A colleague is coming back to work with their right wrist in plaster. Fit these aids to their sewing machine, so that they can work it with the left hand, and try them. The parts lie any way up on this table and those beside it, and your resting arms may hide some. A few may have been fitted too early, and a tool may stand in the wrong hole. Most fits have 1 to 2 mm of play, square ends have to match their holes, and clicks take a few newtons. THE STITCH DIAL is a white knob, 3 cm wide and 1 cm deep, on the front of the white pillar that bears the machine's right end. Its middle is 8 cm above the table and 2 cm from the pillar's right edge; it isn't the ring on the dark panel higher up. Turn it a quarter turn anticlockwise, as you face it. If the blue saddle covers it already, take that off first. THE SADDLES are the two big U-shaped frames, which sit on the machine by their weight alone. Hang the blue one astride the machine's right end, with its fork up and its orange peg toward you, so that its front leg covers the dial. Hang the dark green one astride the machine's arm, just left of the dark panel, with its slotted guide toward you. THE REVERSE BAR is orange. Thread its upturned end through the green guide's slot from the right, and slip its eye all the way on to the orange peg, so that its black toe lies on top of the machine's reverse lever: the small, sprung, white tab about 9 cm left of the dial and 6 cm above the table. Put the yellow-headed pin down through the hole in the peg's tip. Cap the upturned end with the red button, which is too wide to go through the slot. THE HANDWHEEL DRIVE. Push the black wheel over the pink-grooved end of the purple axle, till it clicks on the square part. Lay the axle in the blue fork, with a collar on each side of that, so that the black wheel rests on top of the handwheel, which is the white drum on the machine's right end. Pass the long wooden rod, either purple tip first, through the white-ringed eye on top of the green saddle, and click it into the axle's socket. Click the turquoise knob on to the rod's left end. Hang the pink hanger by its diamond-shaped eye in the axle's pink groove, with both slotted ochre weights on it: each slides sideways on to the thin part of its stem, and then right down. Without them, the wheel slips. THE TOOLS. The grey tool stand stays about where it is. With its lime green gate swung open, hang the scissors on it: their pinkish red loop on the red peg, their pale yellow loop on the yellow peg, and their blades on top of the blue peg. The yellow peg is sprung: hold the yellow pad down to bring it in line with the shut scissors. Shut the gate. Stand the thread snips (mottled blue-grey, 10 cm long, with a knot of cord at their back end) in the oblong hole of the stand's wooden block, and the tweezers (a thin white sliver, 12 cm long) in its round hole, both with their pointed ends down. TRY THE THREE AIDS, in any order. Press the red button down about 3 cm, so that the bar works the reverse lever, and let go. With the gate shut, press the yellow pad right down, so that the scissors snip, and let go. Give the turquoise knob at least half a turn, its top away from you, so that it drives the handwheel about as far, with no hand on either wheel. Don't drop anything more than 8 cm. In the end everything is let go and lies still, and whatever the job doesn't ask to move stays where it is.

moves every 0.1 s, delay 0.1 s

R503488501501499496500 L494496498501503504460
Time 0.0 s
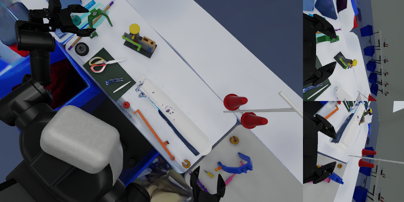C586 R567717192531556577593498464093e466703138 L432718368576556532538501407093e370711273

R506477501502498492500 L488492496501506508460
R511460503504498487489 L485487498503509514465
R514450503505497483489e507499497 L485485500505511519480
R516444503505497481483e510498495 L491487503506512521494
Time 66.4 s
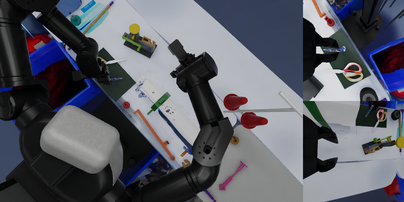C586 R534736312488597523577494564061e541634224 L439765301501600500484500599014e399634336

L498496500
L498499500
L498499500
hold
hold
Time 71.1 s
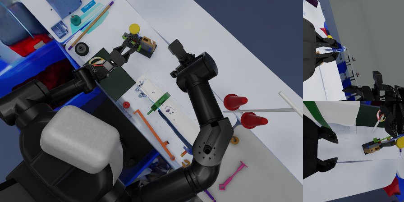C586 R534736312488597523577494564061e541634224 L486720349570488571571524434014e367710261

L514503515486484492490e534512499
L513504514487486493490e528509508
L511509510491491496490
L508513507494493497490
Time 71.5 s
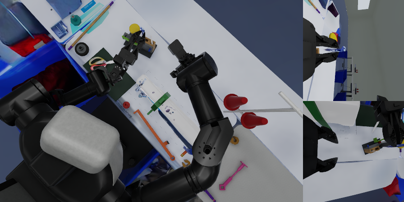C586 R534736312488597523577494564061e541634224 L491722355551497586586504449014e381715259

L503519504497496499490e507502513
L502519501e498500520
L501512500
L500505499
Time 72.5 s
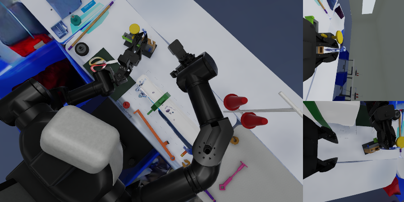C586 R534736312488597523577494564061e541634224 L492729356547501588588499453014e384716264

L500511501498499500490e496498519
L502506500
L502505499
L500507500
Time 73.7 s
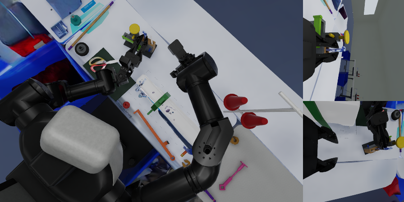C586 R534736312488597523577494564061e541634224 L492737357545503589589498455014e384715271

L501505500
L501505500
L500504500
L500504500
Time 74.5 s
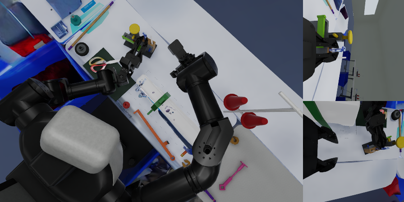C586 R534736312488597523577494564061e541634224 L492741357545503589589498455014e384715274

hold
hold
L500500500501501500520
L500500500501501500520
L500501500500500501516
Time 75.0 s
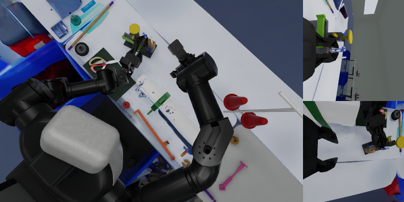C586 R534736312488597523577494564061e541634224 L492741357546502589589498454020e384715275

L500501500500500500507
hold
hold
hold
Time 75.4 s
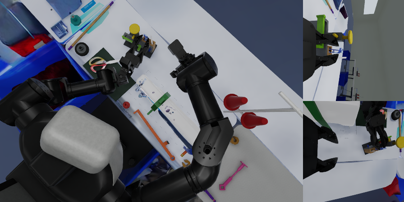C586 R534736312488597523577494564061e541634224 L492741357546502589589498454031e384715275

hold
L496500491
L491499482
L488500476498501500500
L486499476497502499500
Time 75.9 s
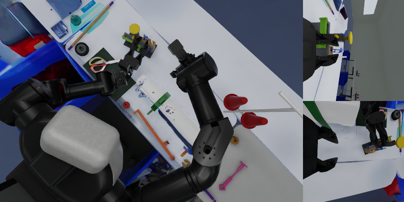C586 R534736312488597523577494564061e541634224 L490740353546502589589498454032e381714273

L484494478493508496500
L482490479489513493500
L478483481488515492500
L478481480486517492500
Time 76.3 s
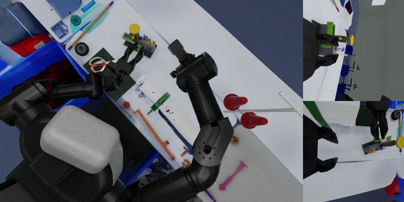C586 R534736312488597523577494564061e541634224 L485737343559509581581485443032e367708274

L480483482486519495500
L482484485487521498500e454452527
L485487488488521503500e462445536
L486490490490521507500
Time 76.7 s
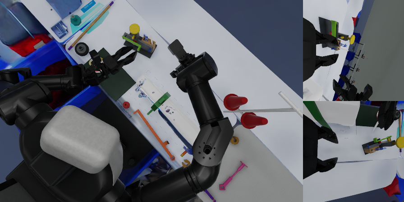C586 R534736312488597523577494564061e541634224 L478732335580520557560465428032e348690284

L491490491492520511500
L492494492493519516500
L496494493495516519500
L498497494496513522500
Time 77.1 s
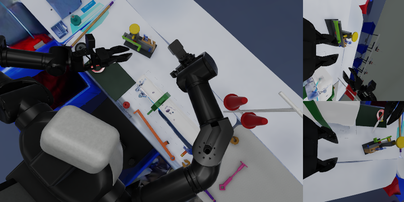C586 R534736312488597523577494564061e541634224 L474730332585542530547463420032e342664304

L500497498497507523500
L503495504498502523500
L507497504498499523500
L509499507499495523500
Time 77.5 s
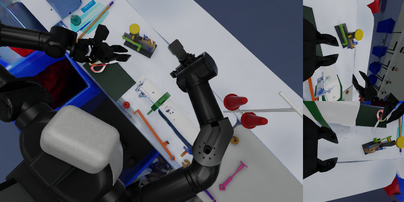C586 R534736312488597523577494564061e541634224 L472732331566572520553474419032e352650318

L510505509498491521500
L512508511497488519500
L513513512496485518500
L516515513496484515500
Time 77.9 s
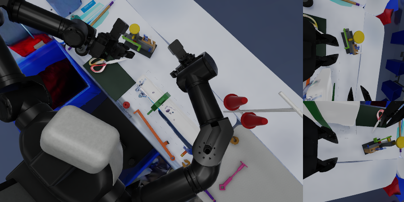C586 R534736312488597523577494564061e541634224 L475735334537590523572488432032e377635332

L515514513497486512500
L513513511497487510500
L511509509498490506500
L509507506498493504500
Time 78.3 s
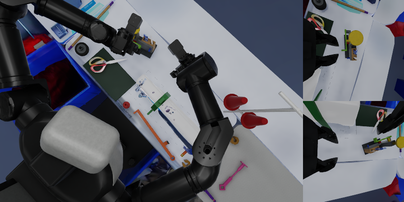C586 R534736312488597523577494564061e541634224 L480740339517596524586498449032e397631336

L504504503499496503500
L502501501
hold
hold
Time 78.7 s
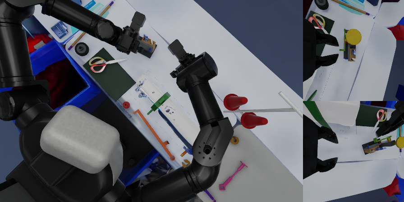C586 R534736312488597523577494564061e541634224 L481742341512596524588500453032e402631336

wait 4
L501506500
L500511501
L500512502
L499511502499501501500
L499510502
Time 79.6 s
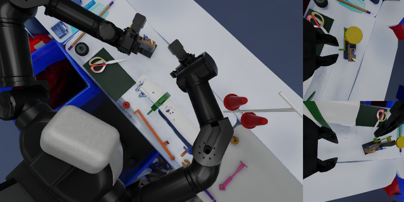C586 R534736312488597523577494564061e541634224 L482745341512597523588500453032e404633336

L498509503
L498509502e500509501
L499509502e500509501
L500507501
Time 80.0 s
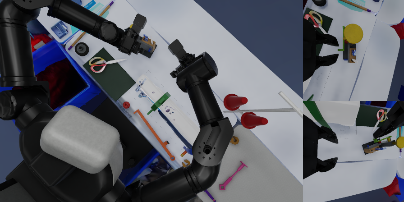C586 R534736312488597523577494564061e541634224 L481749342512597523588500452032e405635336

L501505501
L501505501
L501505501
L501505502
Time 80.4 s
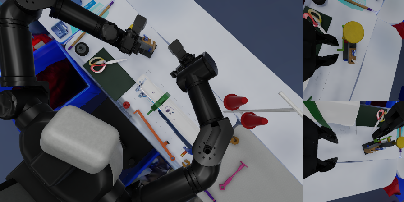C586 R534736312488597523577494564061e541634224 L481751342512597522588500452032e405636336

L501505502
L500504502
L500504501
L500505502
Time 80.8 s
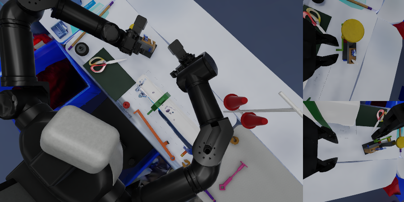C586 R534736312488597523577494564061e541634224 L482752342512597522588500452032e406637336

L500506502
L499506502
L499506502
L499505502
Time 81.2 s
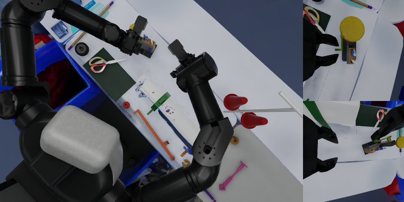C586 R534736312488597523577494564061e541634224 L482754343512597522588500452032e407638336

L499503501500500500469
L499501501500500500469
L499501501501500500478
L500501500500500500492
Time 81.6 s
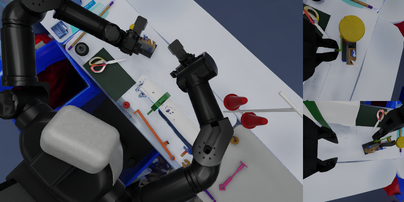C586 R534736312488597523577494564061e541634224 L482755343512597522588500452009e407638336

L500501500500500500492
L500501500500500500492
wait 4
L497501496500506500492
L493501492500511500492
L487501487500518500492
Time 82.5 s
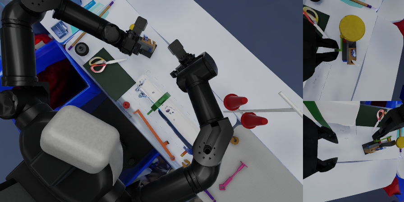C586 R534736312488597523577494564061e541634224 L481755342513597522585500448009e406638336

L482501484500523500492
L478501484499525501492
L476501485499526501492
L475500488500526501492
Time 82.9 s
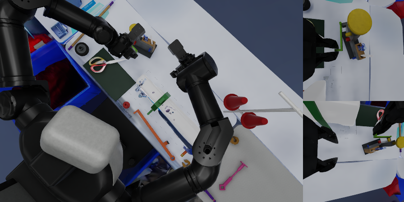C586 R534736312488597523577494564061e541634224 L475755337520597517563500423010e400635336

L473500489500525501492
L473500492500525500491
L472501495499525500491
L472500498499525501491
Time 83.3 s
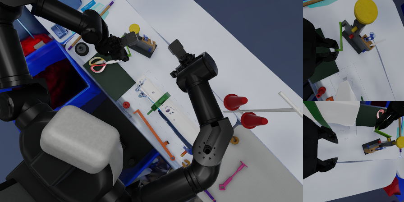C586 R534736312488597523577494564061e541634224 L465755333525597508529501404010e392632336

L471500500500524501491
L472501503500524501491
L473500505500524501491
L473500509501524500491e471503493
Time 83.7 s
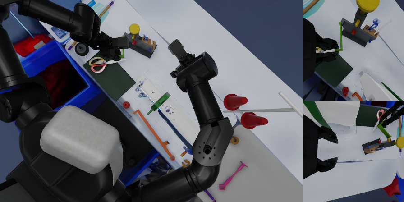C586 R534736312488597523577494564061e541634224 L455755332526597498491500400010e382630334

L473501511500524500491e470505492
L476501513500524500491
L477501515501524500491
L479500518501523500491
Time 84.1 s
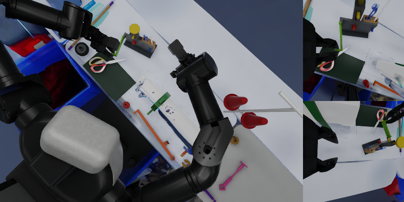C586 R534736312488597523577494564061e541634224 L445755336523597488454500411010e373631331

L480500520500524500491
L482500522500524500491
L484501523501522500491e501504501
L488501521501519501491e504505503
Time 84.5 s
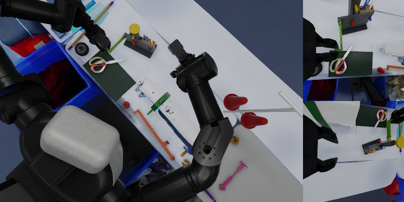C586 R534736312488597523577494564061e541634224 L438755343518597481425501434010e370631330

L492500519500516500491
L494501515500513500492
L496501512501509500492
L498500507501505500492
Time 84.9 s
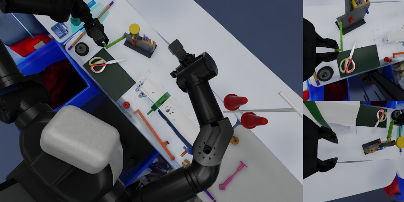C586 R534736312488597523577494564061e541634224 L434755349513597477412500452010e373632331

L499500504
hold
hold
hold
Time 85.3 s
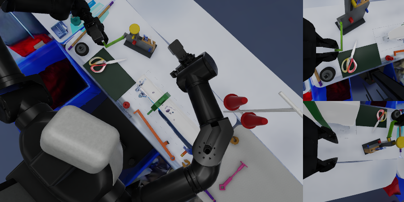C586 R534736312488597523577494564061e541634224 L434755350512597477411500455009e374632332

L500500501501500500523
L500500501500500500523
L500500500500499500519
L500501500500499501508
L500500499
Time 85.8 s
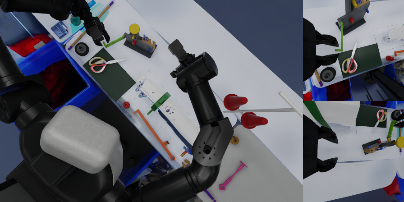C586 R534736312488597523577494564061e541634224 L434755351512597478411501454029e374632332

hold
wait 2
L499490502
L498480504
L498478506500499499500
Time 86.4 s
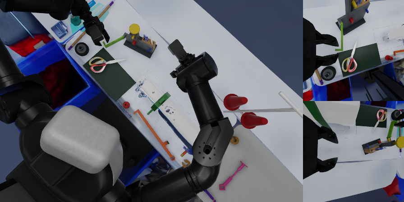C586 R534736312488597523577494564061e541634224 L434752351511597477411500454030e372632331

L497479504500497499500
L496486496499490497500
L497492490499484496500
L495497482497478495506
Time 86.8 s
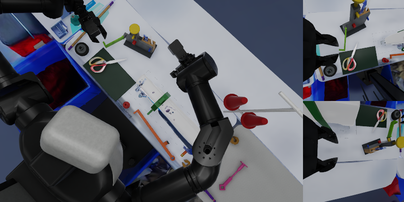C586 R534736312488597523577494564061e541634224 L432745352516596479416501445030e364630327

L495497479497475494506e483479485
L490498480497475495505e491469487
L488498480497475496500
L487501480497475497500
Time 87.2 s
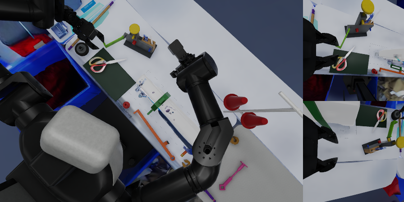C586 R534736312488597523577494564061e541634224 L432744344533593483442506418036e357624321

L487503479496475496500
L488508479496474496500
L488512479497474496500
L490523478496476496500
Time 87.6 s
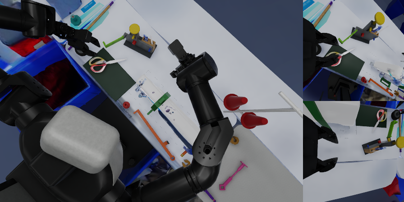C586 R534736312488597523577494564061e541634224 L428746337544590495478505403036e355618317

L491532479496477496500
L495535482497482497500
L498535484497487498500
L504527492498493498500
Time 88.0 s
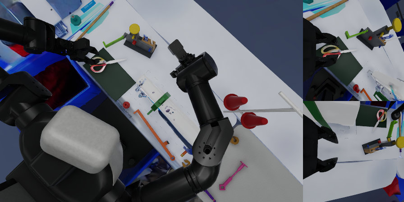C586 R534736312488597523577494564061e541634224 L426757331549587506508502400036e352625317

L506521496
L504511501
L501503501
hold
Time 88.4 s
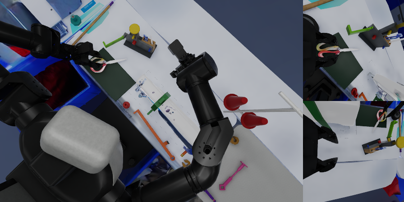C586 R534736312488597523577494564061e541634224 L428764329550587506512500401036e351634319

hold
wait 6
L504505500
L508510500
L510511499
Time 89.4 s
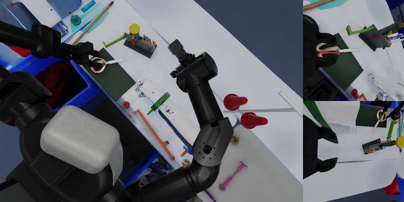C586 R534736312488597523577494564061e541634224 L429766330549587507512501401036e351635319

L509511500
L509512500
L507509500
L507509500
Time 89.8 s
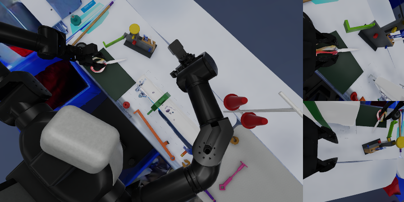C586 R534736312488597523577494564061e541634224 L432770330549587507512501401036e351642319

L507510501
L508511500
L508511501
L506506501499499500464
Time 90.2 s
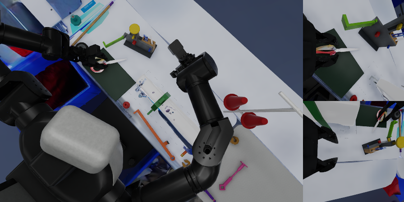C586 R534736312488597523577494564061e541634224 L434774330549587507512501401036e352647319

L503501500499499500464
L501500500500500500473
L499501500500500500485
L499501500500500500485
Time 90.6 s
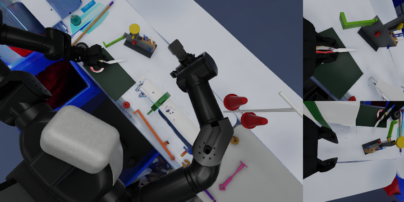C586 R534736312488597523577494564061e541634224 L435775330550587506512500401017e352649319

L499501499500500500485
L499495499
L499489499
L501488499
L503487500
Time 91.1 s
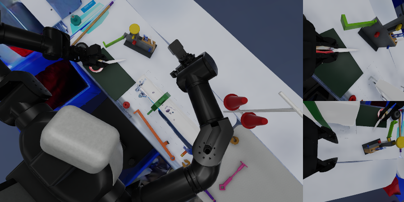C586 R534736312488597523577494564061e541634224 L434773330549587506513500401016e352647319

L504484501
L504482502
L504483502
L504483502
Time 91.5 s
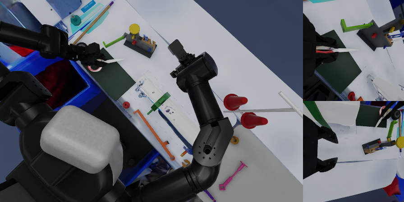C586 R534736312488597523577494564061e541634224 L434768330549587506513500401016e351642319

L504483501
L504487501
L504493501
L504496500
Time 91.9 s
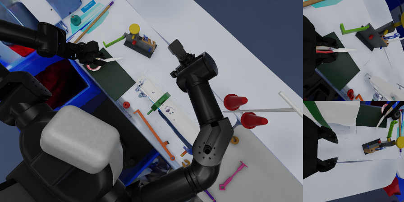C586 R534736312488597523577494564061e541634224 L434764330549587506513500401016e351637319

L504497500
L504497500
L504497501
L504497501
L503498500
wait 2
